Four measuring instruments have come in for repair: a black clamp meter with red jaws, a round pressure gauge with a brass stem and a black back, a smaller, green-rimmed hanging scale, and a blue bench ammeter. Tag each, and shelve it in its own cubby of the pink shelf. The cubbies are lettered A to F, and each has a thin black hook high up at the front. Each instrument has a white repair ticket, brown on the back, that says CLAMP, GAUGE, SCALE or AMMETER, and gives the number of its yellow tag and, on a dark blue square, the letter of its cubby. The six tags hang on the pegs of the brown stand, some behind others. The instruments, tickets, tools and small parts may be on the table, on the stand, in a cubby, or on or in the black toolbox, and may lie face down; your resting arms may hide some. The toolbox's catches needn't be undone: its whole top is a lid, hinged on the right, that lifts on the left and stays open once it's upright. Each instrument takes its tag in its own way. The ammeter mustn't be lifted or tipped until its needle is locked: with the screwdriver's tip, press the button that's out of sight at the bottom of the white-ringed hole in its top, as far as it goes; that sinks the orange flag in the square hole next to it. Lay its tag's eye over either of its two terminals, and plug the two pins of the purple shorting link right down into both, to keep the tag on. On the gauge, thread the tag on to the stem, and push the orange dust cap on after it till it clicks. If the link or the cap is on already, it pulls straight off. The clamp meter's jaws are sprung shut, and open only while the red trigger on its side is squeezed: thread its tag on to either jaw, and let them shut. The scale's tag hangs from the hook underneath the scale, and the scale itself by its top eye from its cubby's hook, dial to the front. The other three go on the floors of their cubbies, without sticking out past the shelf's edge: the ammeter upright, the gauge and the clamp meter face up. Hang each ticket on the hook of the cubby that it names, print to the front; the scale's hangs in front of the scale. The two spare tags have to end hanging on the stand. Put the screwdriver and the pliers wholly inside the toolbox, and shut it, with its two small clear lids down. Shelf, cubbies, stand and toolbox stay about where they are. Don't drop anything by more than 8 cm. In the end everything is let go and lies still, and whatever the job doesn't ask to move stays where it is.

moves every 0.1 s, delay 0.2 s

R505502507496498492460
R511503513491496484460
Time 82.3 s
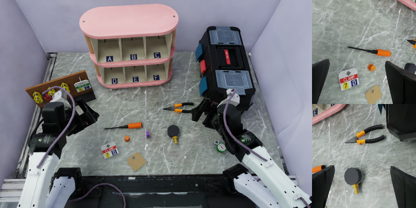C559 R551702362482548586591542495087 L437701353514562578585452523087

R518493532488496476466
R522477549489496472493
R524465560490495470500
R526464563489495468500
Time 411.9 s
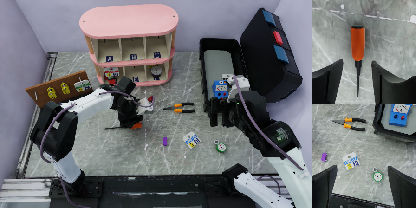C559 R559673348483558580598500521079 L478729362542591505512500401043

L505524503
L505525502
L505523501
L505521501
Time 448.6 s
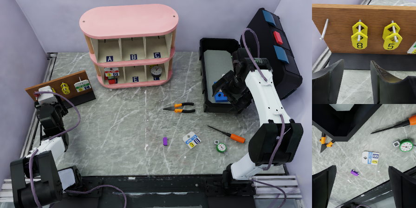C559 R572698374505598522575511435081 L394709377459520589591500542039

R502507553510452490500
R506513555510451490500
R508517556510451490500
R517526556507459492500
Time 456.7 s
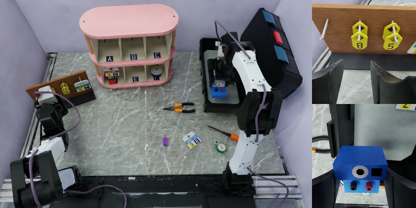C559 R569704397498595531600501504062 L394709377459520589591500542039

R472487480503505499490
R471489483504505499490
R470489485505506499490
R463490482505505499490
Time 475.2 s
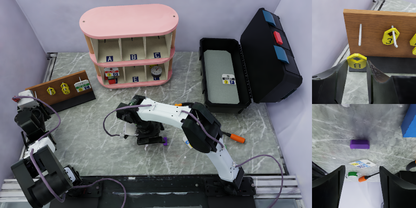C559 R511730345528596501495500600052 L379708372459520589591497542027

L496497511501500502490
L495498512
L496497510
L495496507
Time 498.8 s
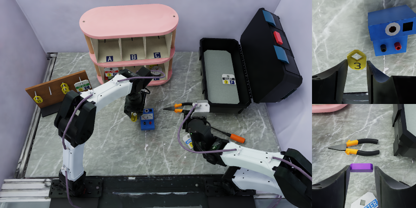C559 R541712366497528596600498504036 L487729368501600508598501483027

L502498482491499503490
L496496486493498503490
L493496487493498503490
L492497488493498503490
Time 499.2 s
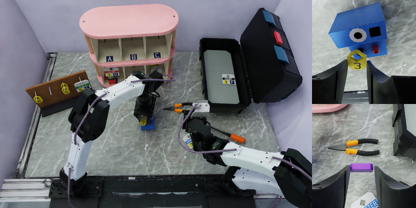C559 R541712366497528596600498504036 L491730365501600505598500481027

L492497488493498503490
L493497489494498503490
L493499491495499503490
L494500493496499503490
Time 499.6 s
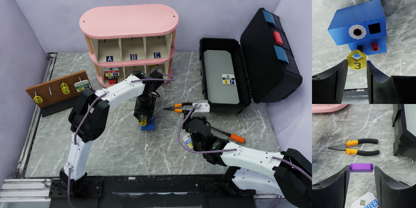C559 R541712366497528596600498504036 L491729364501600503598500482027

L496501496497500502490
L498501499
hold
hold
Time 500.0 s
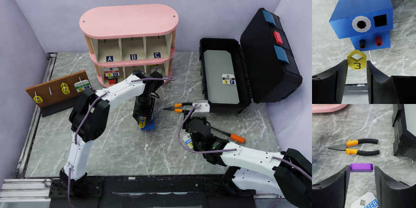C559 R541712366497528596600498504036 L490729362498600498598502482027

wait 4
L503502502501498499490
L505504502501497499490
L506506502501495498490
L506506502501495499490
L506508501501496499490
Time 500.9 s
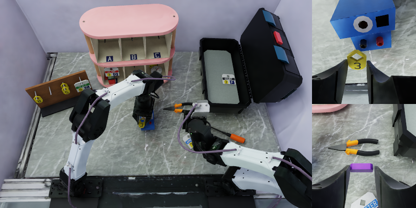C559 R541712366497528596600498504036 L490729362498600498599501484027

L506511499500497499490
L505511498
L504509498
L503508497
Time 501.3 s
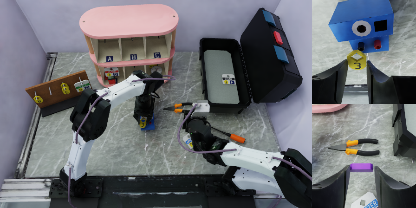C559 R541712366497528596600498504036 L491730363499600499599501487027

L502508496
L501507496
L501507496
L501506496
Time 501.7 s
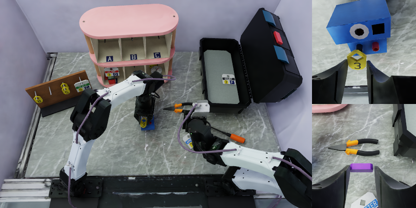C559 R541712366497528596600498504036 L491731363500600499599500487027

L501504497
L501502498
hold
hold
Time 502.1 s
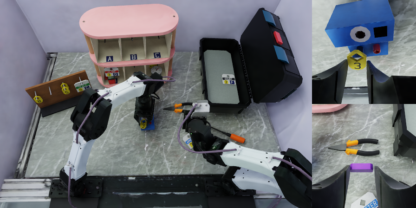C559 R541712366497528596600498504036 L491732363499600498599500488027

hold
hold
L502500499
L503500498
L503500499
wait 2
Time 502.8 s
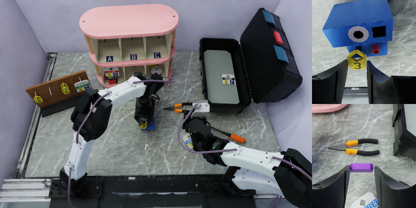C559 R541712366497528596600498504036 L492732362499600498599500488027

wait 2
L500501502
L500502502
L500503502
L501504502
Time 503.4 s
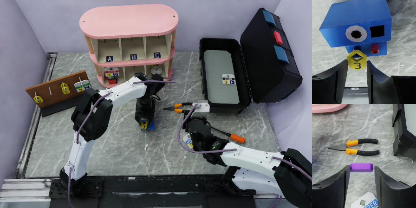C559 R541712366497528596600498504036 L492733362499600498599501488027

L501505502
L500506501
L499505500
L499504500
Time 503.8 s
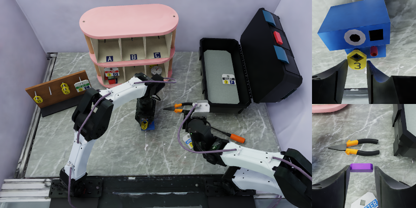C559 R541712366497528596600498504036 L492734362499600498599500488027

L499502500
L498502500
L499502500
L499502500
hold
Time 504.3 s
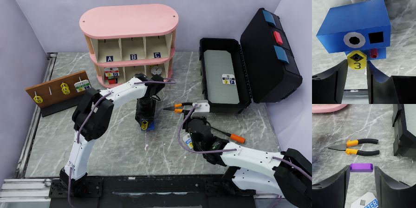C559 R541712366497528596600498504036 L492735362500600499599500488027

hold
hold
L499500500500500501514
L499500500500500501509
L499500500500500501509
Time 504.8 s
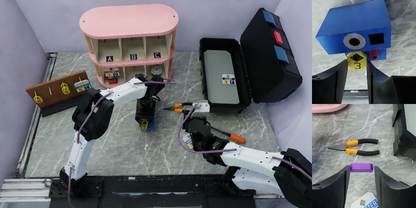C559 R541712366497528596600498504036 L492735362500600499599500488027

hold
hold
hold
hold
